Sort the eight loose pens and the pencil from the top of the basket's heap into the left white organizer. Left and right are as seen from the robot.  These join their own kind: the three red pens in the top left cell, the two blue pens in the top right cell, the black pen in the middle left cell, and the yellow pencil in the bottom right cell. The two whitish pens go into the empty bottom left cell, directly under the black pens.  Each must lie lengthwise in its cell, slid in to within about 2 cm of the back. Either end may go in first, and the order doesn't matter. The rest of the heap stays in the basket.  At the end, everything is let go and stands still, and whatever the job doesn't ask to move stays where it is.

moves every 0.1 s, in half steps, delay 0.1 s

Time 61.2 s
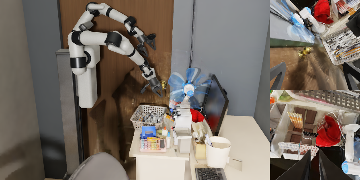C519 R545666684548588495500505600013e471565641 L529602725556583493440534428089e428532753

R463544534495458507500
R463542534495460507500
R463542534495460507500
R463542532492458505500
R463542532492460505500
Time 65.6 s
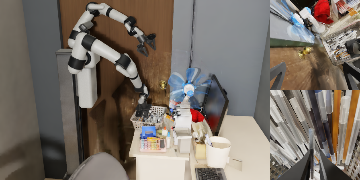C519 R521715706523595519409514540013e482599655 L529602725556583493440534428089e428532753

R504512496
R504510498
R502506500
hold
hold
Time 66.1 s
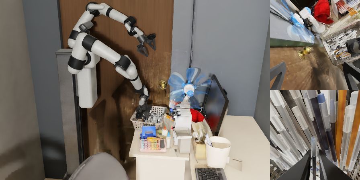C519 R522717704523596518410514541013e482601655 L529602725556583493440534428089e428532753

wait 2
R502500500500500500495
R500500500500500500495
R500500500500500500495
R500500500500500500495
R500500500500500500495
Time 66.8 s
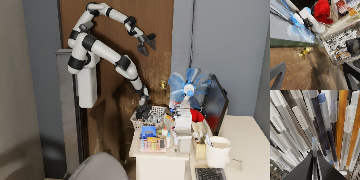C519 R522717704523596518410514541005e482601655 L529602725556583493440534428089e428532753

R500500500500500500495
R500500500500500500495
R500494500500500500509
R498488498
R498484496
R502482496
R505488491
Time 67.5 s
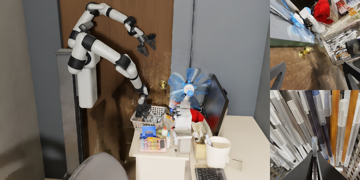C519 R520715706522596519409513539006e482600655 L529602725556583493440534428089e428532753

R505494491
R503498494
R503498494
R503498494
R504498496
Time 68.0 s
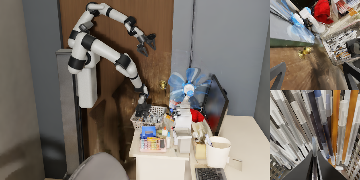C519 R521714705522596519409513539006e482598654 L529602725556583493440534428089e428532753

hold
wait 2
R500486500
R500472502
R505432493500514502500
R506402483500528504500
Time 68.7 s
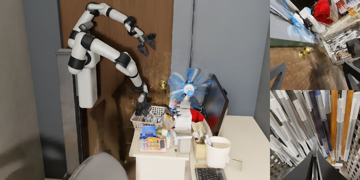C519 R520710705522596518410512542006e482595653 L529602725556583493440534428089e428532753

R513410475500534504500
R515436466498536504500
R505462465499538506500
R501474468501536508500
R505480469501536506500
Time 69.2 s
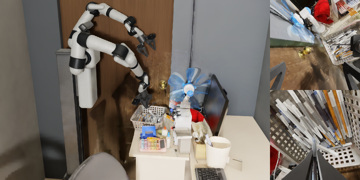C519 R521693700521597512427508568006e479583646 L529602725556583493440534428089e428532753

R505484467501536506500
R503490470501536506500
R505492469501536506500
R505494469501536506500
R507494471503538506500
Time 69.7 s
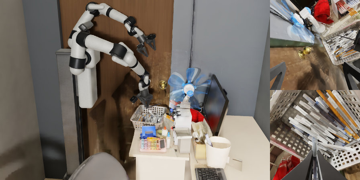C519 R522689692518598506452504588006e477580640 L529602725556583493440534428089e428532753

R507494471503538506500
R505496471501538506500
R503496472501538506500
R503498472503536506500
R505498469503536506500
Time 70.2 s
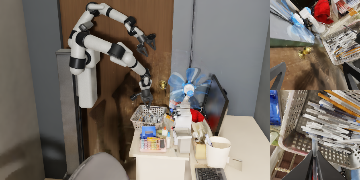C519 R523687685513599501483501599006e475580635 L529602725556583493440534428089e428532753

R507498467501538508500
R515498468501538508500
R523500468501538506500
R547502465500528504500
R561506470500518502500
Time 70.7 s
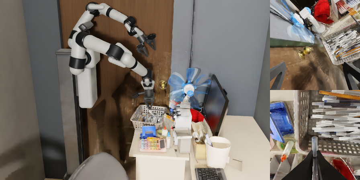C519 R527686677507600499515500599006e474580632 L529602725556583493440534428089e428532753

R558506476500512502500
R551510491
R560512494
R569512489
R538512496
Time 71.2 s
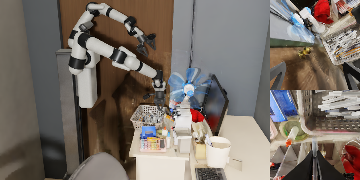C519 R544686670506600498523500597006e478586636 L529602725556583493440534428089e428532753

R507494509499498486500
R493472513495496472500
R498458502492498465500
R511452485492504463500
R509462485490502463500
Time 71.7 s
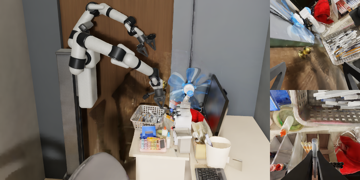C519 R546682673524597495521499598006e476582635 L529602725556583493440534428089e428532753

R507470491490500465500
R504476498492498465500
R506474497492498463500
R504474496492498465500
R506474497492500465500
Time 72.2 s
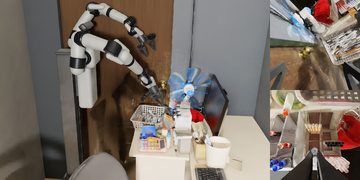C519 R546675672552584488522500598006e471575631 L529602725556583493440534428089e428532753

R506484495494500479500
R504494498497500492500
R504496498
hold
R504498498
R504498498
hold
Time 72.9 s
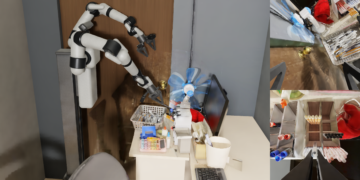C519 R546673672562577486522500598006e470573630 L529602725556583493440534428089e428532753

hold
hold
hold
R480494504500500504500
R461486510503500506500
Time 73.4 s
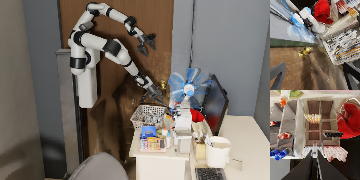C519 R546672672562577486522500598006e470573630 L529602725556583493440534428089e428532753

R460484520503500508500
R470490525501502508500
R490494541501502506500
R504496558
R519508550
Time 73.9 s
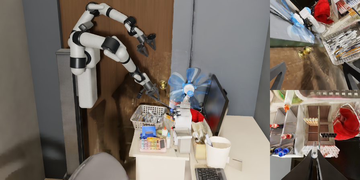C519 R541668677559579485523501597006e469570631 L529602725556583493440534428089e428532753

R527522529503500506500
R531530505503500506500
R532530499
R534532499
R535532505
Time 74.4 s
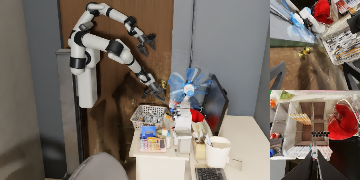C519 R550672679558580485524501597006e473575635 L529602725556583493440534428089e428532753

R535530505
R534530503502498504500
R519520506502498504514
R503510510502498504509
R497504508
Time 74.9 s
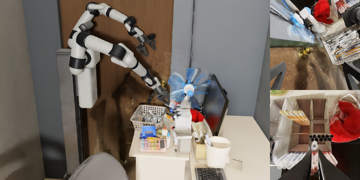C519 R558677678557580485524501597013e477581638 L529602725556583493440534428089e428532753

R499504508
R497504508
R497504506
R481498510
R467494511
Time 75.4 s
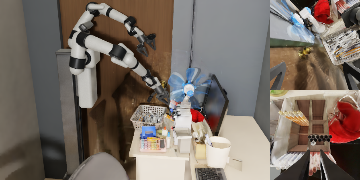C519 R557677679557581486523500597015e477581638 L529602725556583493440534428089e428532753

R463492510
R481494494
R487496487
R483496492
R481496496
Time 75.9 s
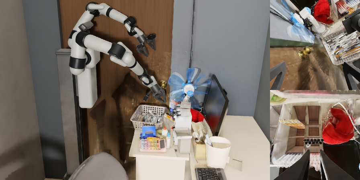C519 R551676683557581488521499598015e476579637 L529602725556583493440534428089e428532753

R485498493
R487496491
R487498491
R489498493
R489498491
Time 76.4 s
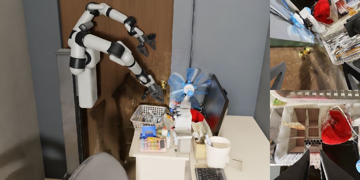C519 R548675684557581488521499598015e475578636 L529602725556583493440534428089e428532753

R489498491
R493500491
R497500490
R499502490
R499502490
R497502490
R499500492
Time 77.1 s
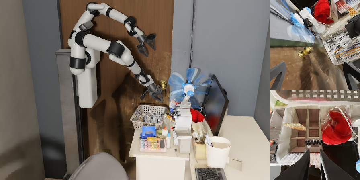C519 R547675684557581488521500598015e474577635 L529602725556583493440534428089e428532753

R500500496
hold
hold
R490508501494486505500
R480516500489472509500
R476520502487464511500
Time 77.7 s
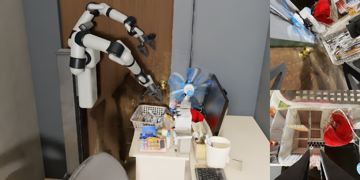C519 R545676683555582488517503598015e474576635 L529602725556583493440534428089e428532753

R480516502487464509500
R482514502487464509500
R478516504487464511500
R479516506487464511500
R478518504487464511500
